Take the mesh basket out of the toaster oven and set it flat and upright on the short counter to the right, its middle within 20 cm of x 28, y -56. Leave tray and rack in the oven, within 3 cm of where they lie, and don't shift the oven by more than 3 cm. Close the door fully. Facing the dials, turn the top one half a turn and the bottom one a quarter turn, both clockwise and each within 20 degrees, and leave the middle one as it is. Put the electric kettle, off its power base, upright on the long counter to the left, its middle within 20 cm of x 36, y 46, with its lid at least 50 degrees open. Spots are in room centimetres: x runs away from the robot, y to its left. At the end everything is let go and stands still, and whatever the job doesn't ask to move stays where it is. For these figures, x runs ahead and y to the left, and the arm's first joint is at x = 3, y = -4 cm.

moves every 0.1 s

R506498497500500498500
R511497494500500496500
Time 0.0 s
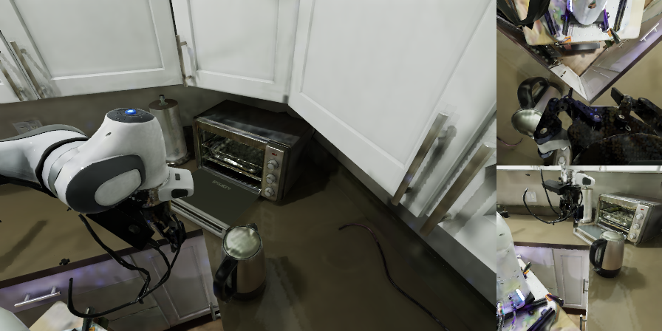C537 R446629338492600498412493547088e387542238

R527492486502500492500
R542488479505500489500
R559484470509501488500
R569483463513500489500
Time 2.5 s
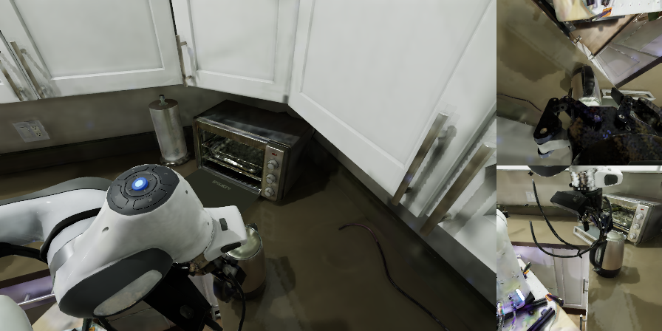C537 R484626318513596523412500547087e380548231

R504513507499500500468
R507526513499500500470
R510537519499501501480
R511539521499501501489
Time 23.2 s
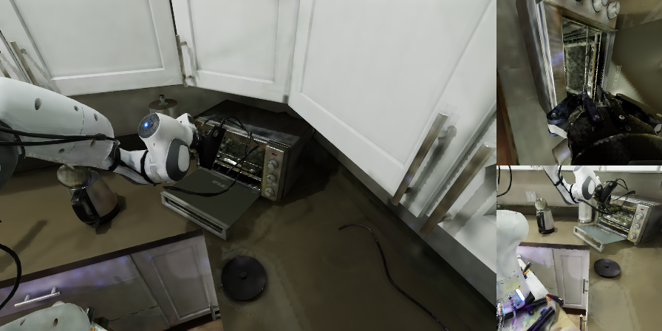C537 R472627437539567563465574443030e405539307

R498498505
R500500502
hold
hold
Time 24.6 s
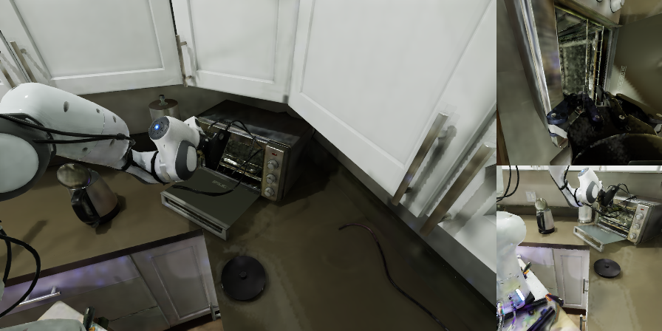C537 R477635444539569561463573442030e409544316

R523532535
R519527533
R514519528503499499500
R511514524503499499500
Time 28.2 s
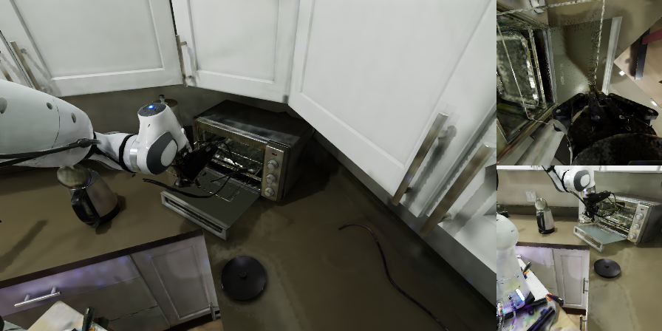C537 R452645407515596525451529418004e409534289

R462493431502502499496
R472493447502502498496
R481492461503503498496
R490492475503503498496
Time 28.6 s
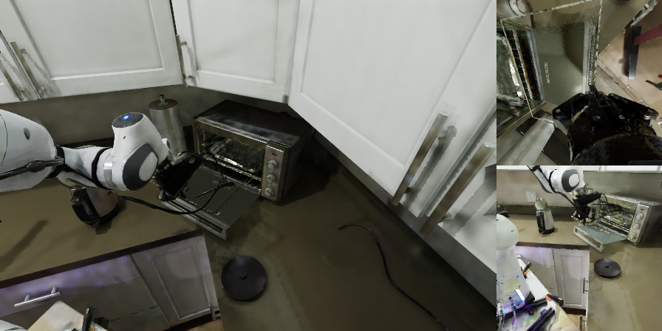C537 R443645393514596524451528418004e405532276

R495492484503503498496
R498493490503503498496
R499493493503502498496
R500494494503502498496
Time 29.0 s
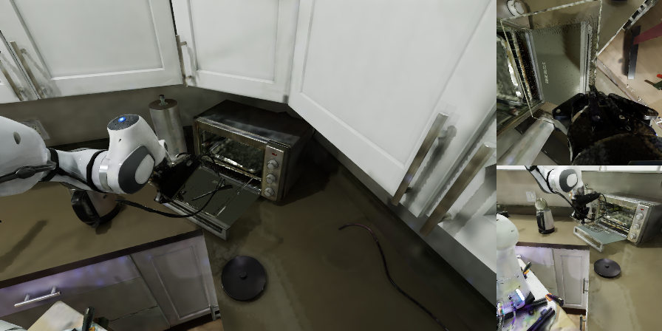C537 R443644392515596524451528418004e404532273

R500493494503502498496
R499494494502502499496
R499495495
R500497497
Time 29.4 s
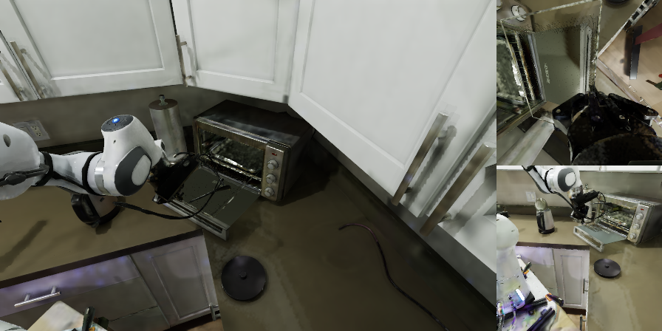C537 R442643390516595526450531419004e404532270

hold
hold
R501501501
R500501502
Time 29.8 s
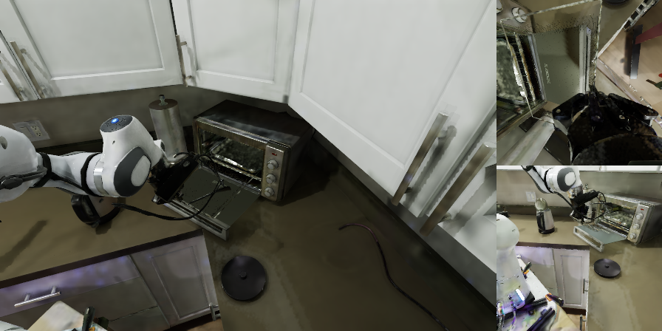C537 R442643390516595526449531420004e404532269

R500501502
R500501502
R501501502
R501501501
R501501501
R501501501
R505502495500503500496
R509502489500506500496
R520503472500515500496
R531504455500522499496
R543506436500529499496
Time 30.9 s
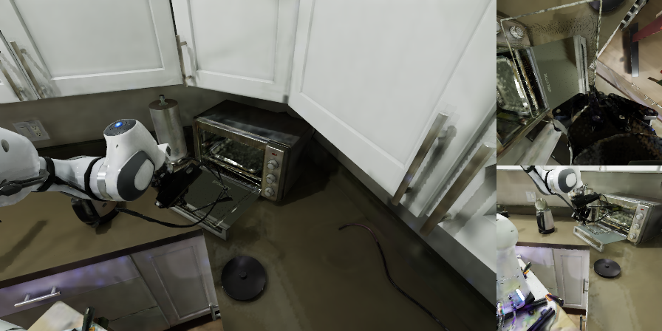C537 R448645384519595523438530427004e403532268

R549506424500534499496
R553507420500536499496
R555508419500537499496
R558510424500537499496
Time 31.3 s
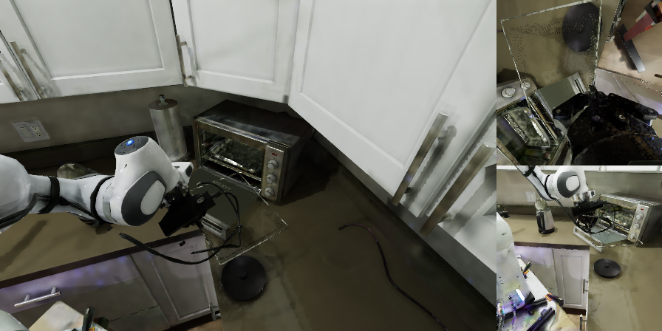C537 R466648364526595515417530454004e399533262

R560511427500537499496
R565513433499536499496
R568514439499536499496
R572518446499535500496
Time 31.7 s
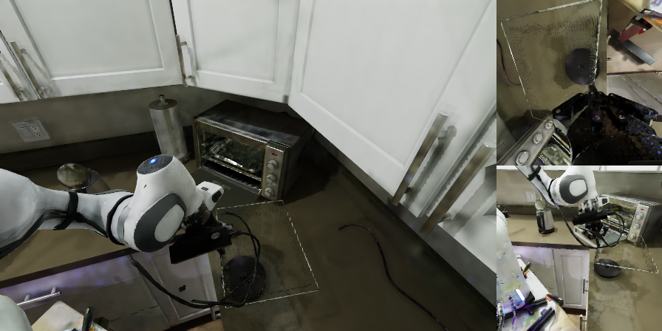C537 R484652344530595504406531487004e398533264

R577520453500534500496
R582524461500532499496
R586529466499531499496
R580538473499528500496
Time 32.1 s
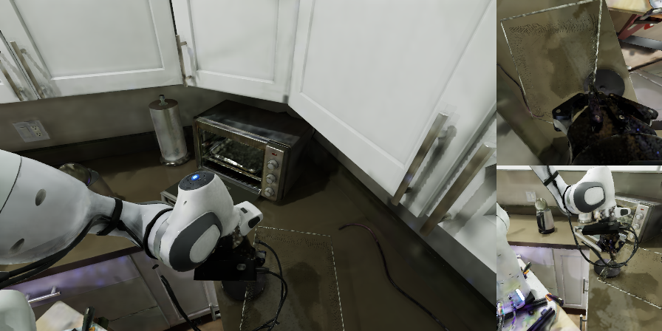C537 R506657330530595495407531518004e408533274

R574545479499524500496
R557548487499518500496
R543549492499512500496
R528540497499507500496
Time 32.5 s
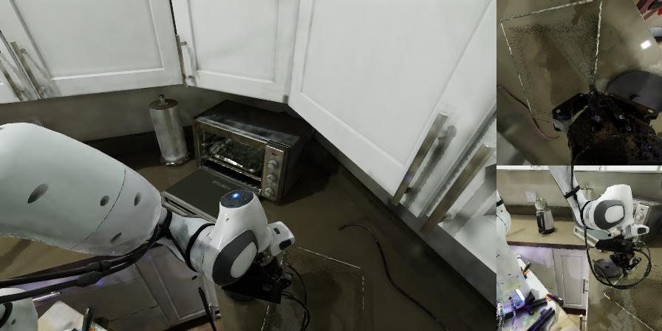C537 R520670325528595489411530535004e424536285

R518531500500504499496
R512521500
R509515500
R506509498
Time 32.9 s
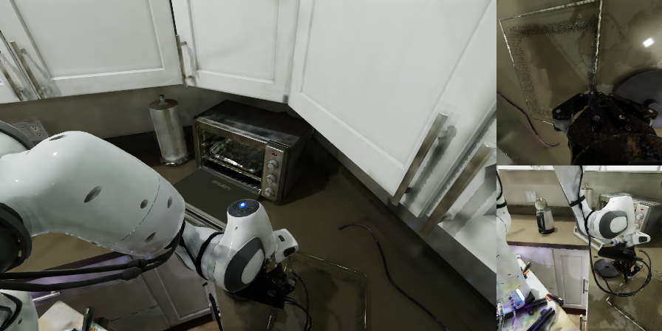C537 R523677326529595488412531536004e431538290

R504506498
R503506497
R503506497
R502506497
R502506497
R502506497
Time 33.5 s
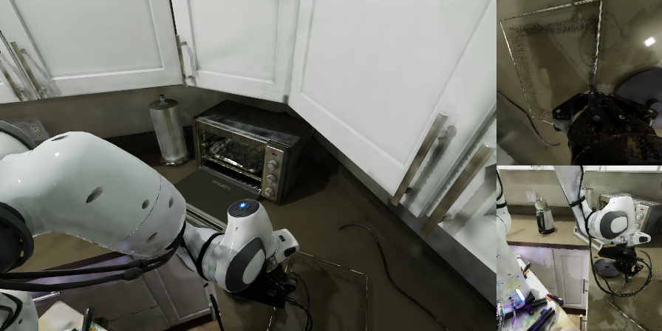C537 R524677326529595488412531537004e431539290

R501506497
R501506497
R500506498
R500506498
R499506498
R499506498
R499506498
R498506498
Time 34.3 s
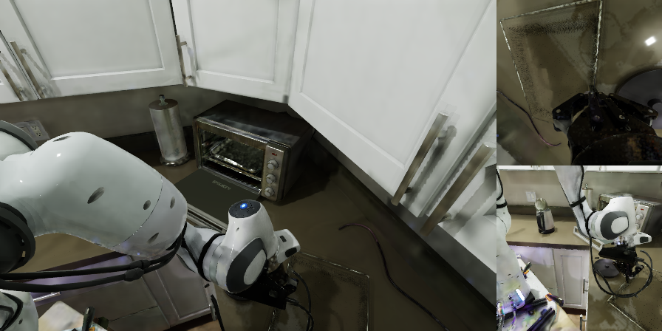C537 R525677326529595488413532537004e431539290

R498506498499501501522
R498506498500501501522
R498506498500501501521
R500501500500501500512
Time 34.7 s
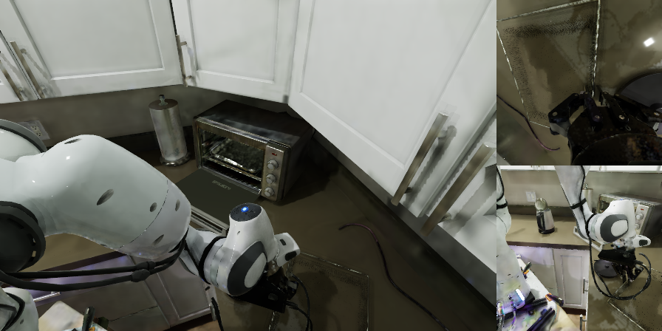C537 R524679325528595488413531538024e433539291

R499488503
R495482505
R489466508500499500500
R483451509499498500500
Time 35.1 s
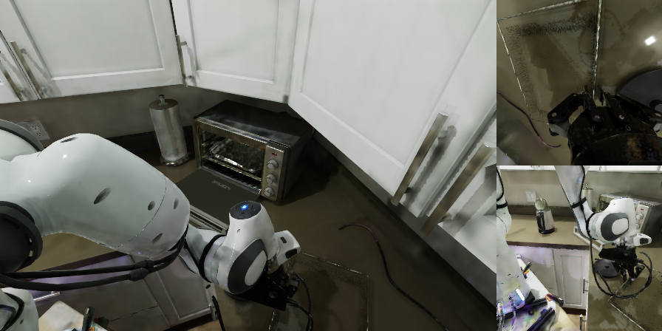C537 R525677326529595488413532537026e431539290

R470443519497495497500
R458442528496492495500
R441453543495487491514
R429464550493483487514
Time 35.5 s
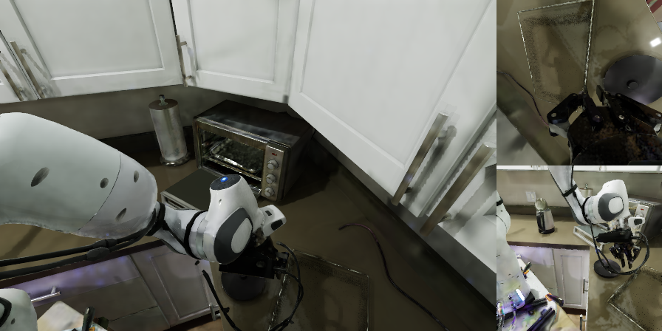C537 R517663338537592489412539528032e421535286

R422476554493480484512
R421482553494478481500
R423486550496477480500
R425487547497476479500
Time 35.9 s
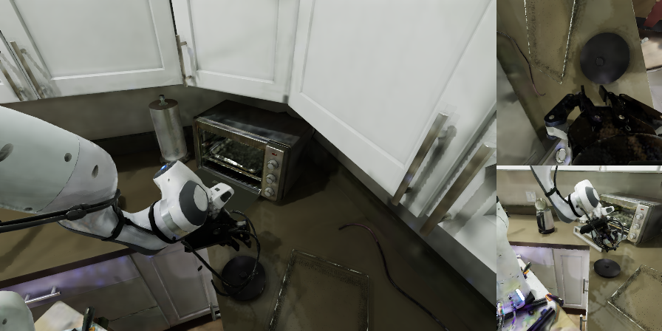C537 R495661359555583497417555504040e412533285

R426487545499474478500
R427487545501473478500
R428488544504472478500
R428488543506471478500
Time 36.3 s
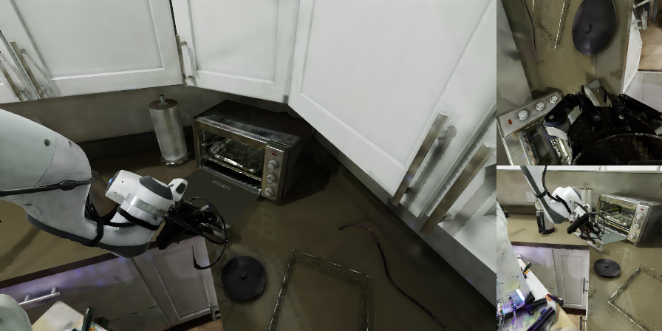C537 R472661376567572518431570482040e406533286

R431490541507472479500
R434491540508473480500
R444493535507476483500
R453495531507480486500
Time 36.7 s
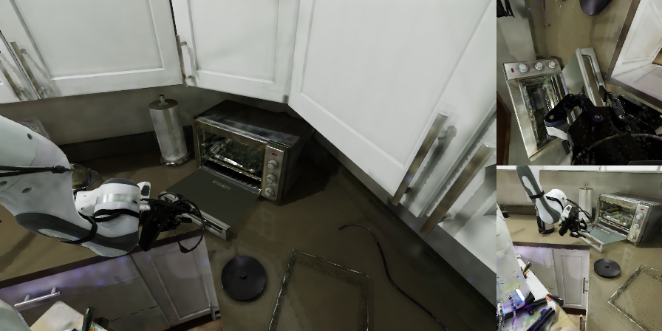C537 R451661389569558544450581470040e403533288

R469496522505486489500
R480496515504491491500
R491495508503495493500
R497493504502498495500
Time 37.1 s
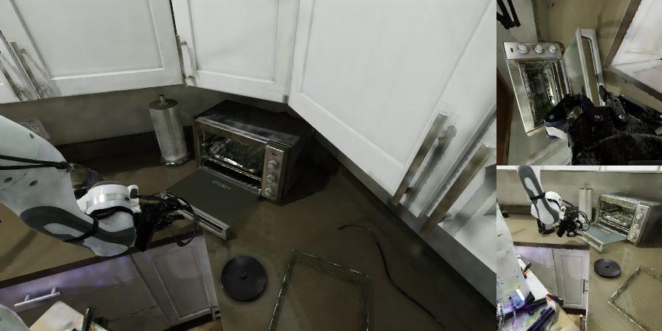C537 R444662393566553552458585468040e403534291

R501491502502499496500
R502490502502500496500
R502490501502500496500
R502490501502500496500
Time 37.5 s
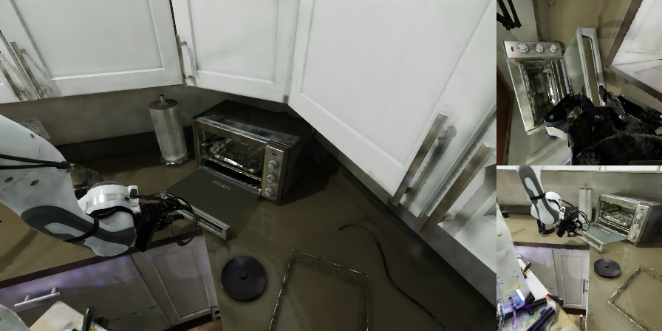C537 R444662393567552553459585468040e403534291

R501491501502500497500
R501493500
R501494499
R501496498
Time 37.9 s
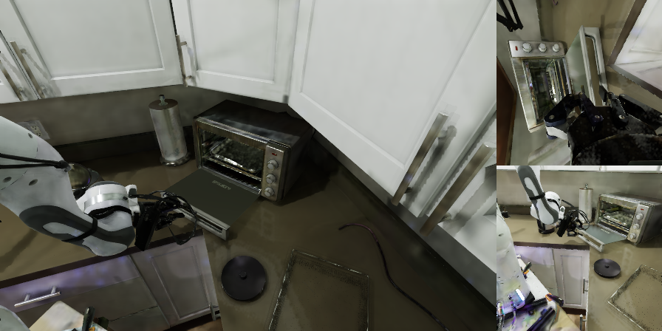C537 R444660394568550554460586469040e403534291

R501497498
R501499497
R501500497
R501501496
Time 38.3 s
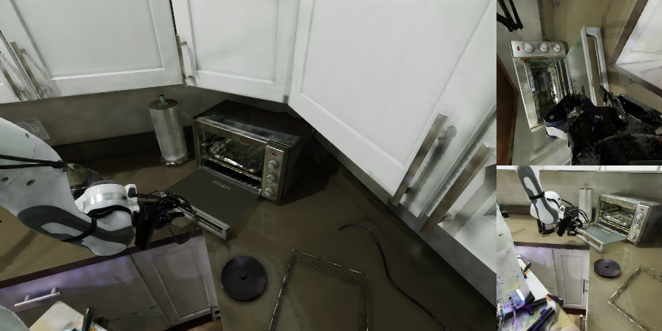C537 R444660394568550554461587469040e402534290

R500501497
R500501498
hold
hold
